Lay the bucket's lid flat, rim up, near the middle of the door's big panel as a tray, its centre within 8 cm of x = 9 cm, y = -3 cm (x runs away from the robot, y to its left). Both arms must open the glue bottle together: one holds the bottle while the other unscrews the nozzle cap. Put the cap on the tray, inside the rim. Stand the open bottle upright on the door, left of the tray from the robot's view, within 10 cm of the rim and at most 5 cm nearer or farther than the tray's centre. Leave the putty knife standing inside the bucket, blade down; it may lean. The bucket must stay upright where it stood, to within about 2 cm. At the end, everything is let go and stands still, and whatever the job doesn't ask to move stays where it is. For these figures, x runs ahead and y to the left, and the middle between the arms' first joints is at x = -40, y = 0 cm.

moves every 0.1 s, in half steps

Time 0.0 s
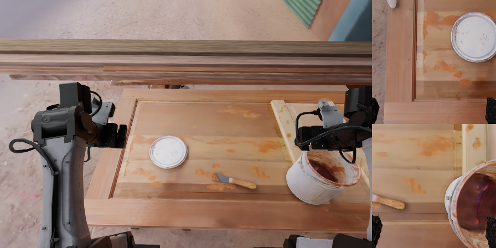C550 R599628340502589546600500496094 L440625342500587550600501497094

R487508509504482498490 L509512511499514506487
R476518517508462495490 L519526524499526514487
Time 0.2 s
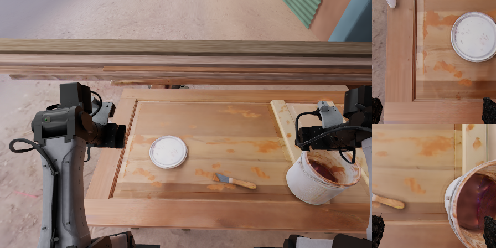C550 R599630340501589545600499499087 L441626342501587550600502495085

R451554517507434493485 L550568535490550519479
R429576511509412493489 L577600544482568524486
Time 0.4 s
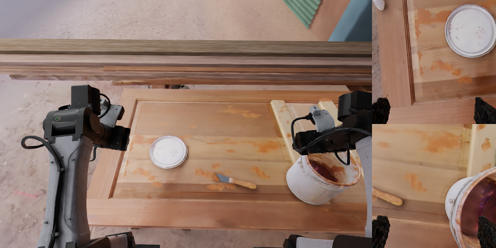C550 R598634341498590544600499507080 L444629344503588548599504487075

R410594505512396495484 L591624547477580527479
R402598508518390496489 L593632549477584529486
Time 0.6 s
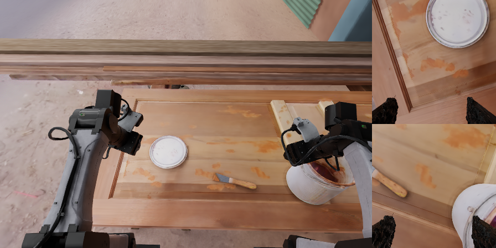C550 R592645340489591539595499530070 L452640346508592539594506466062

R403600512524388502485 L591632547477584529479
R403604514529388505490 L593632547479584528486
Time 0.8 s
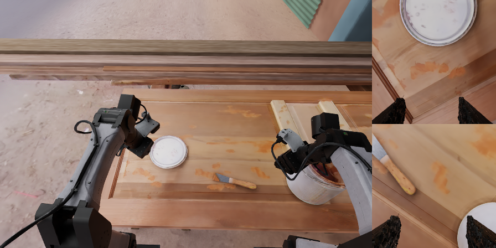C550 R584658339476591533581500559058 L463654350510596526580507441045

R411606515531392513486 L593634543477582529480
R415612515532396517490 L592636537475582527487
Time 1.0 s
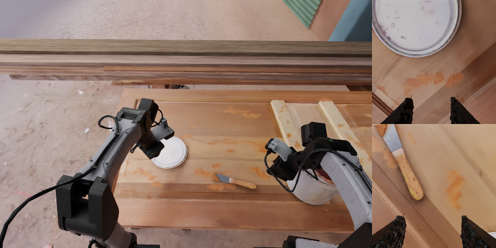C550 R578669338466590529564499577049 L471666353509598516565507425032

R428612507524414522494 L583628530474574525494
R435606497516428522500 L577616526476566523500
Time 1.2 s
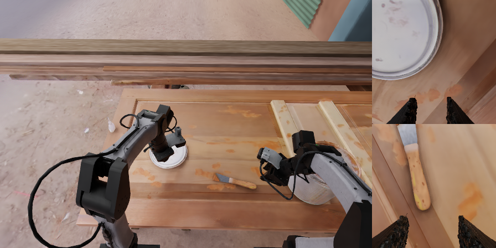C550 R574680337457588522547501588046 L479678354505600505550502413029

R451572493512450521500 L557574524486548516500
R461546492506464517500 L541542524493534509500
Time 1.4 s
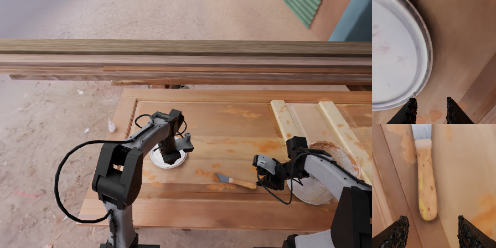C550 R572686336453586518538502592046 L484685356503600501540500408029

R471516495506478516500 L516512516499518506500
R476502496503486514500 L505500510498510504500
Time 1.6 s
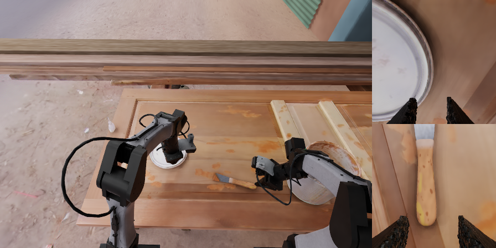C550 R571689337451585517533500595046 L486687357502600501535500406029

R477496492501490512500 L498498504498506504500
R479496490499492512500 L496498502498506504500
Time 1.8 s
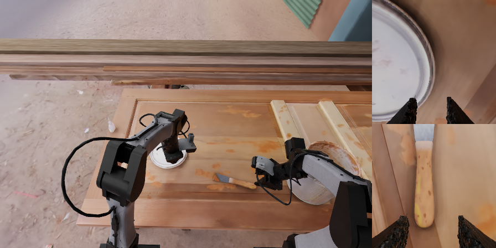C550 R571689337450585518531498595046 L486686358502600501534500406029

R481498488497494510500 L496500500496504504500
R480498486495494511500 L496500500496504504500
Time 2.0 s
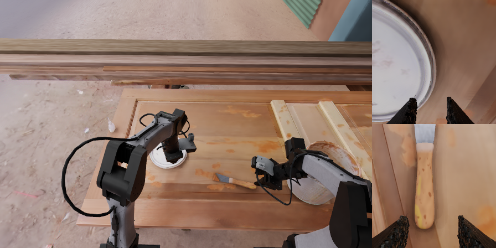C550 R570688337449584518530498595046 L486686359502600502534501406029

R483498488495496509500 L496500498496502504500
R487500489495498507500 L495500492496502504500
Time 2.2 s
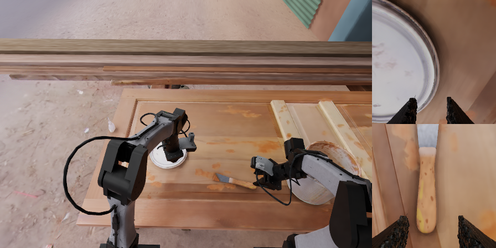C550 R569688337447583517529499596046 L486686359502600502533501406029

R493500491494500505500 L495500488494502505500
R497502490 L495500490
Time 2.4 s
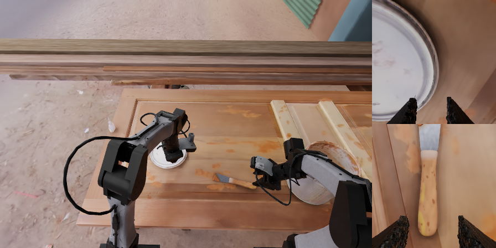C550 R569688337446582517529499596046 L486686359501600501533501406029

R499502492 L497500492
R501502494 L499500494
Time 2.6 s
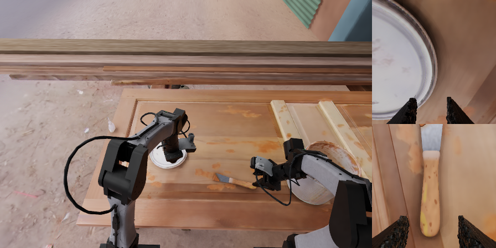C550 R568688336446582516529500596046 L485686358500600500533500405029

R502500496
hold
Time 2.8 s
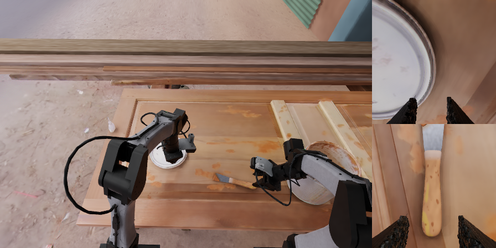C550 R568688336446582515529501596046 L485686358500600499532500405029

hold
hold
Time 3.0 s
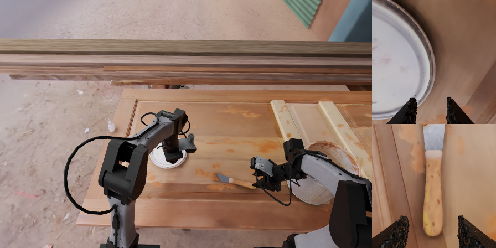C550 R568688336446582515529502596046 L485686358500600499532500405029

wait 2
L511516513508498495500
L521532526513498493500
R494518517508500499500 L522554518510498495500
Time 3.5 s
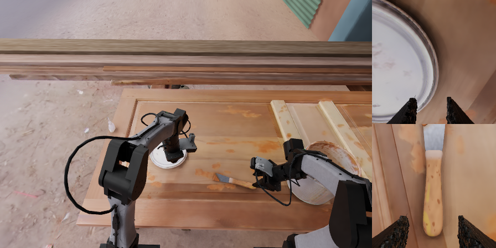C550 R568688336446582515529502596046 L487688359501600502532502405029

R487532529512500499500 L516568502504498498500
R484538536516500498500 L510566495
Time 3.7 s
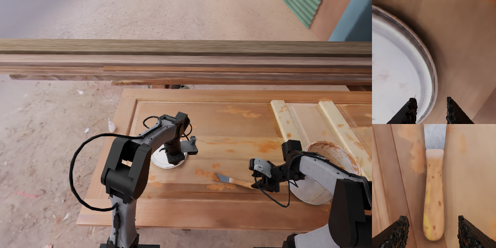C550 R567691336445582515528502596046 L488693359501600501531501405029

R487536531514502499500 L504552496500496500500
R493528525512502499500 L502536502
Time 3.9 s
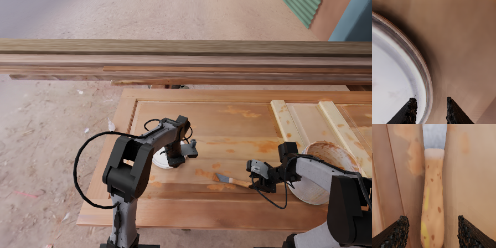C550 R566694336445582516528500596046 L488696358500600500531500405029

R496526519508502499500 L502528504
R495524515504500500500 L500526498
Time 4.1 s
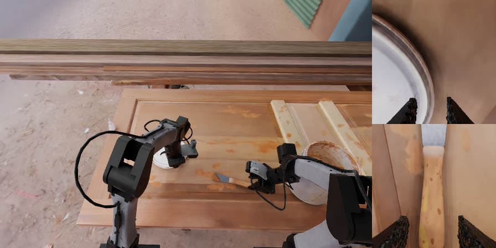C550 R566696336445582516528501596046 L488697358500600501531501405029

R495520513 L500526498500496500500
R497516512 L500524496
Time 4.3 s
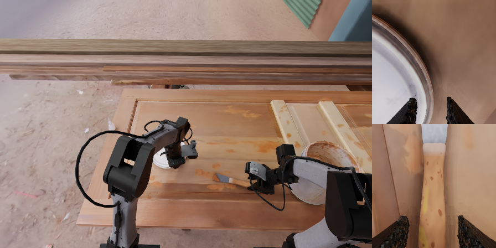C550 R566698336445582515528501596046 L488698358500600500531500405029

R497514508504500500500 L500524496
R497514506502502500500 L500522496
